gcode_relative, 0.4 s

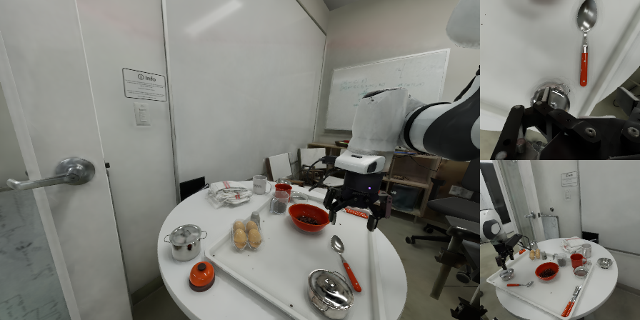R 434 115 160, 3 2 -100, -88 -47 -3, 85. Camera 414 609 436, 62 -74 -24, -76 -65 2

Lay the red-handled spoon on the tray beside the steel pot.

G91 G1 X0.3 Y0.1 Z-1.2 A0.0 B0.0 C-0.1 S85.2
